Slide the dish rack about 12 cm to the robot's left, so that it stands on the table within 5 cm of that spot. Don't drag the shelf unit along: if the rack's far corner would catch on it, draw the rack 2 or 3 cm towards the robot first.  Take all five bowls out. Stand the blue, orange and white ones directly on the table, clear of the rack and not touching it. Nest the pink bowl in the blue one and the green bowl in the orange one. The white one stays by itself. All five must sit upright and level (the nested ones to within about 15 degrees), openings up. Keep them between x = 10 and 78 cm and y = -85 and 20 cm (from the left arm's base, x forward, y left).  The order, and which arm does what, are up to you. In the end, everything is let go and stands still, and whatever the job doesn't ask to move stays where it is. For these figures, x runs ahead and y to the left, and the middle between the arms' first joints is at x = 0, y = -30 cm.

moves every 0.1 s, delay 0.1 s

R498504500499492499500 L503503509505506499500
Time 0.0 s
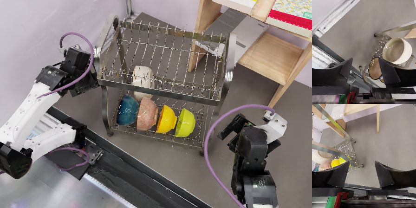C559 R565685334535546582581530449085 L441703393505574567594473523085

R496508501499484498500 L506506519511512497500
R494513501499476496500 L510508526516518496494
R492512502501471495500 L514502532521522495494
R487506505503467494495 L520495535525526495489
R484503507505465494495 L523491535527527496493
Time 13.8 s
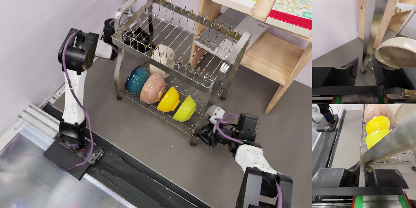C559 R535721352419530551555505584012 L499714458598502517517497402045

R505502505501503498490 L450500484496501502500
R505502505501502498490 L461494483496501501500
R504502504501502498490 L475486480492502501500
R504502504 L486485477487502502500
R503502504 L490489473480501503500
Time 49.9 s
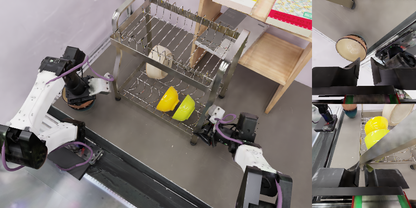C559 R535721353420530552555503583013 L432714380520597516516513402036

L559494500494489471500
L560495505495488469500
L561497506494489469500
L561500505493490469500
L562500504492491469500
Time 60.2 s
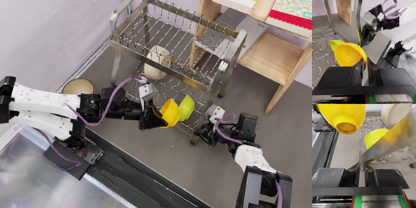C559 R535721353420530552555503583013 L512697346597524502509474404010

L508540482516501532491
L508539482517501531491
L507538483517501530491
L506539483518502530491
L505538483518502530491
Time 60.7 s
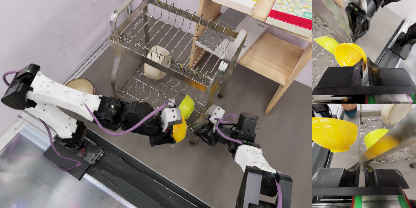C559 R535721353420530552555503583013 L519705334585553502506493400010

L504539483519502530491
L503540482519502530491
L501541483520502530491
L500543484521503531491
L499544487522503531491
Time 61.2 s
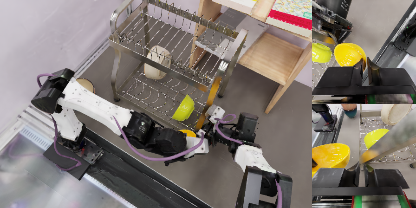C559 R535721353420530552555503583013 L527714322570571505499509400010

L498546492522503529491
L496546499521503527491
L490540506519502523491
L486536513516500519491
L484531516513499514491
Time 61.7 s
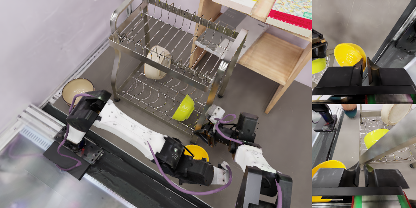C559 R535721353420530552555503583013 L534726312554584513488522403010

L484528517512499512491
L485527517511499510491
L485526516510499509491
L485525516509498508491
L485522515508498508491
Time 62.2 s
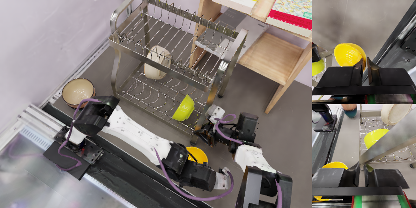C559 R535721353420530552555503583013 L535732313550585515486525404010

L484525516509498508491
L481528517509498509491
L481531517509498509491
L479530518509498510491
L479527518509498510491
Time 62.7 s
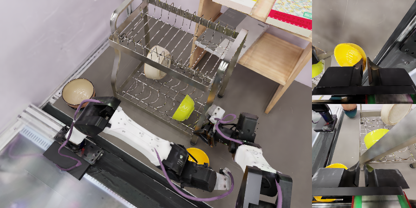C559 R535721353420530552555503583013 L536733312551585515487525404010

L480524518509498510491
L479523518509498510491
L479522518509498510491
L479522518509498510491
L480521517509498509491
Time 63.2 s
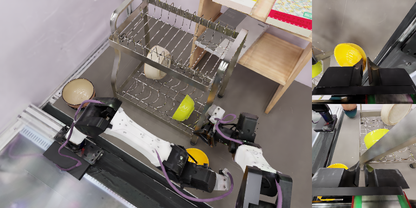C559 R535721353420530552555503583013 L535736313550585516487526404010

L483515514507499508491
L487509509504499506491
L490507505502499505491
L492506502500499504491
L493505501500499504491
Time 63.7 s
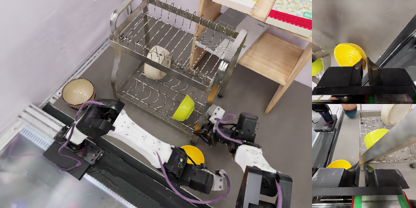C559 R535721353420530552555503583013 L532738316546586523486532406010

L494505500499500503491
L496505499
L497504498
L497504497
L497504497498500502527
L497504497498500502527
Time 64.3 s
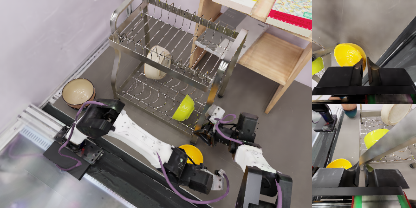C559 R535721353420530552555503583013 L531738317545586523486533407010

L498503498499500501525
L503497498
L507492499500500496500
L508491499499500496500
L508491499499500496500
L505477498500500496500
L503463496500500496500
L499448498500499495500
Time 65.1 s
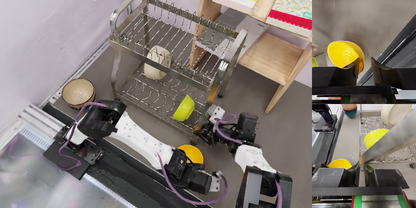C559 R535721353420530552555503583013 L528741317540589523484531406036

L497434500499498494500
L490433515499495489500
L483439529500491484500
L479456542501488482507
L479472549502486482507
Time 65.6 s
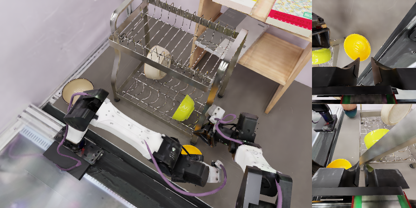C559 R535721353420530552555503583013 L525724319547585522490530405036

L489483545502486483506
L494488544502486481510
L495488542501486480510
L496487538501488480507
L498483540500487479510
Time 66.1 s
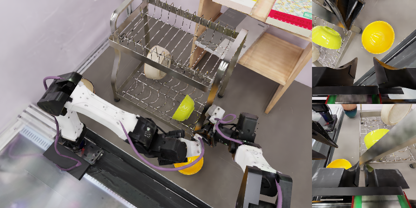C559 R535721353420530552555503583013 L515720338556576532511532406052

L500483542500486477509
L499486539501488480507
L497486541501487479509
L498485542502487479509
L498487538502488481507
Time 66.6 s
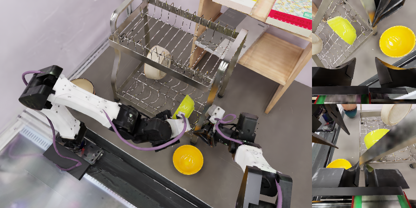C559 R535721353420530552555503583013 L511719352565565541531527409068

L497486541503487480509
L497485542503487479508
L496487537503489481506
L495486541503487481508
L496485541504487480507
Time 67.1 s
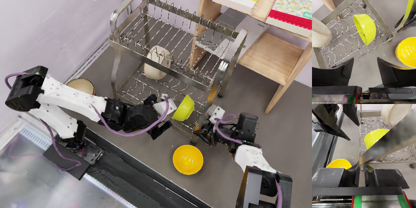C559 R535721353420530552555503583013 L506718365567554551548521415077

L497487536504489482505
L495489539504488482500
L496488540504487480500
L496488536504488482500
L495489538504488481500
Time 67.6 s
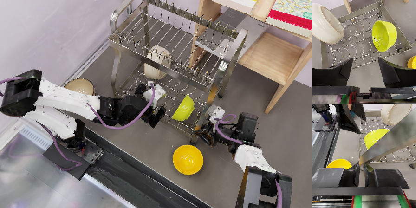C559 R535721353420530552555503583013 L500719382564541565566512426083

L496487538505488480500
L496488535504489482500
L495490536504489482500
L497490533504491482500
L496492533504490483500
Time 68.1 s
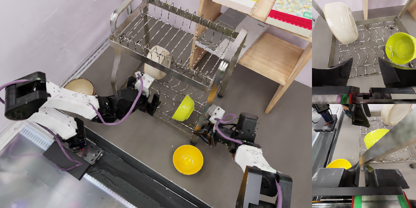C559 R535721353420530552555503583013 L496719394559530575578504437083

L499491523503494486500
L501488518503496486500
L501488515503496486500
L499492516503496488500
L498496514502496490500
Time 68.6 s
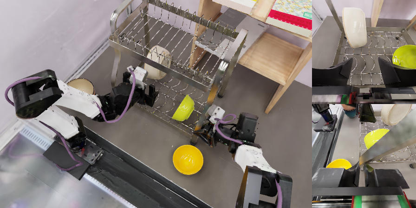C559 R535721353420530552555503583013 L493719403553521582584495447083

L499494512502497491500
L500492511502497491500
L500493510502498492500
L499495509502498492500
L498496509502498493500
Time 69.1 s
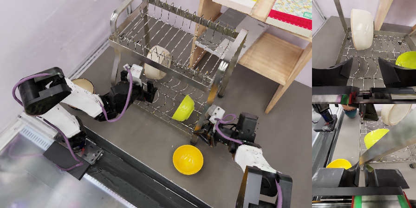C559 R535721353420530552555503583013 L491720407550518585587490451083

L500495506502499494500
L502494503502500495500
L503493501502501496500
L502495501501501496500
L502496501501501497500
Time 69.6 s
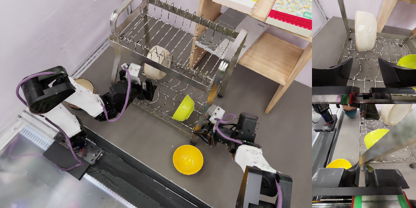C559 R535721353420530552555503583013 L491719409549516586587488452083

L502496501501501497500
L501496500
L501498500
hold
hold
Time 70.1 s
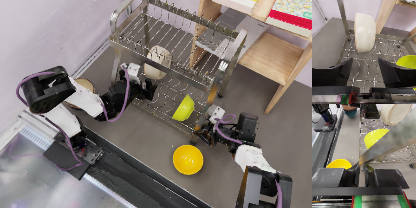C559 R535721353420530552555503583013 L491718409550514585586486452083

hold
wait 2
L503501505500500501500
L507500511501501502500
L511499515
L516492518
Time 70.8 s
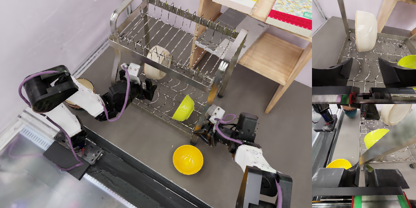C559 R535721353420530552555503583013 L491721410550516585587487452083

L521485519504502499500
L521484520504502498500
L519488520504501499500
L517491519503501499500
L517492519503501499500
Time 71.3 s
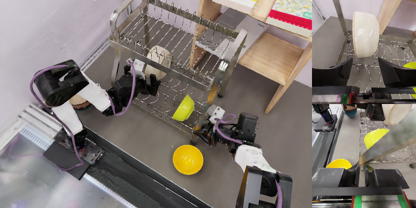C559 R535721353420530552555503583013 L496722417549517585587488452083

L517492520503501499500
L514490515504501498500
L514490514504501498500
L512490513504502498500
L513490515504501498500
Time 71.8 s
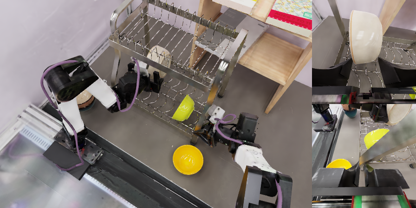C559 R535721353420530552555503583013 L498724421550518585587488452083

L511489513504501498500
L511489511504501499500
L511489510504501499500
L511490512504501498500
L510492513504501498500
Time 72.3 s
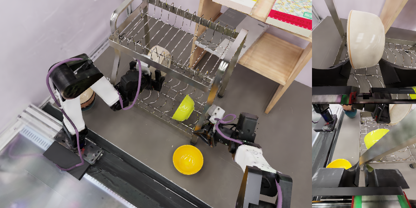C559 R535721353420530552555503583013 L500725423550518585587488452083

L509491511503501499500
L509489509504501499500
L509486507504501498500
L508487506504501499500
L507488505503500499500
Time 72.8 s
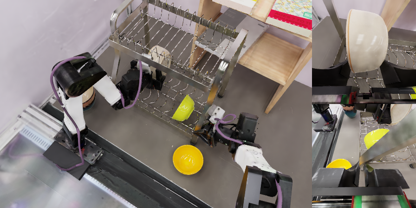C559 R535721353420530552555503583013 L500726425550517585586487451083

L507488505503500499500
L506490505
L503494502
hold
hold
